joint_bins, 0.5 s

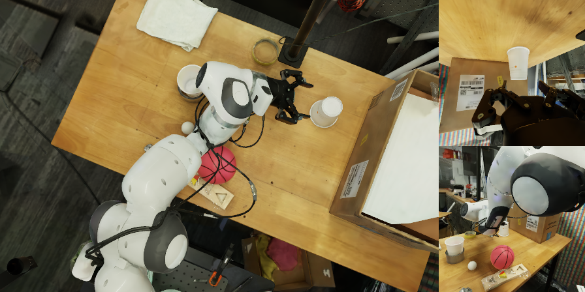R joints 38 45 -43 -95 -49 132 115, 733 -137 121, 24 -86 -45, 96 27 0, 82. Camera 368 -11 1361, 12 5 -99, 39 -92 0

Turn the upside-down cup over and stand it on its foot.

127 131 127 128 125 130 131 255
